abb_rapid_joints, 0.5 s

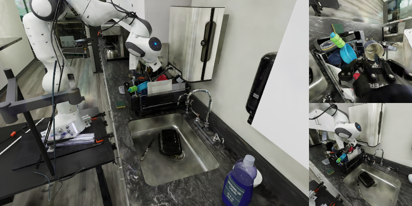R joints -13 -6 -1 -132 53 106 -23, 486 76 322, 8 78 -62, 27 58 77, 35. Camera 92 -971 706, 37 78 -50, 91 -42 1
MoveAbsJ [-12.6,-6.1,-1.1,-132.2,53.5,106.2,-22.9], vmax, fine, tool0;
g_MoveTo 35.3;

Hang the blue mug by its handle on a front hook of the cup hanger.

MoveAbsJ [-14.6,-9.4,-3.3,-130.2,49.2,99.3,-20.0], vmax, fine, tool0;
g_MoveTo 35.4;
